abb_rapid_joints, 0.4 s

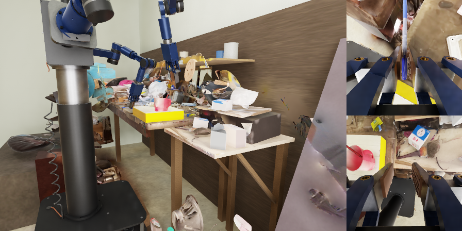R joints 14 30 -111 95 65 67, 414 -199 249, 30 20 -93, 7 -98 -19, 29. L joints 12 58 -83 91 -91 0, 326 318 53, -19 36 -91, 89 45 -1, 8. Camera -75 -1147 261, 44 88 -18, 89 -45 0
T_ROB_R: MoveAbsJ [13.8,29.7,-111.2,95.2,65.1,67.2], vmax, fine, tool0;
T_ROB_R: g_MoveTo 29.2;
T_ROB_L: MoveAbsJ [11.9,58.4,-82.5,90.9,-90.8,-0.5], vmax, fine, tool0;
T_ROB_L: g_MoveTo 8.4;

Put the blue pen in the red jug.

T_ROB_R: g_MoveTo 30.2;
T_ROB_L: MoveAbsJ [9.1,56.7,-84.3,88.8,-92.6,-0.6], vmax, fine, tool0;
T_ROB_L: g_MoveTo 0.0;
